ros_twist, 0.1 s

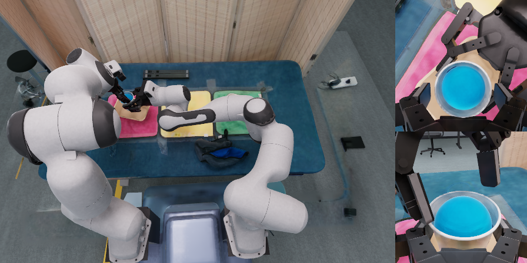R 566 284 117, 17 92 -36, 98 -18 0, 67. L 565 287 163, 16 -26 -95, -85 -52 0, 73. Camera -119 -32 1081, 46 -3 -89, -4 -100 1

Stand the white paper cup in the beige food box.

right_twist: {linear: {x: 0.000, y: 0.000, z: 0.000}, angular: {x: 0.00, y: 0.00, z: 0.00}}
right_gripper: {position: 0.067}
left_twist: {linear: {x: 0.000, y: 0.000, z: 0.000}, angular: {x: 0.00, y: 0.00, z: 0.00}}
left_gripper: {position: 0.075}
